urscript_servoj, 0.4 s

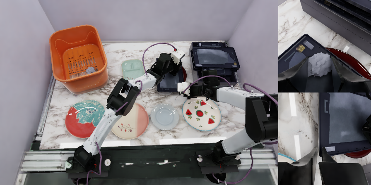R joints 5 91 42 -5 -39 -79, 346 -189 47, 38 67 -64, 88 -5 47, 10. L joints -41 154 120 20 12 2, 523 -186 57, 58 -78 -24, -80 -60 1, 41. Camera -102 76 851, 49 -2 -87, -4 -100 0
servoj([0.0953, 1.5946, 0.7320, -0.0931, -0.6760, -1.3805]) # right
rq_move(226) # right
servoj([-0.7131, 2.6850, 2.0978, 0.3445, 0.2089, 0.0390]) # left
rq_move(136) # left

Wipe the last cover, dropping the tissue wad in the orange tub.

servoj([0.0952, 1.5944, 0.7320, -0.0930, -0.6752, -1.3806]) # right
rq_move(255) # right
servoj([-0.6645, 2.6132, 1.9076, 0.4660, 0.2741, 0.0675]) # left
rq_move(167) # left
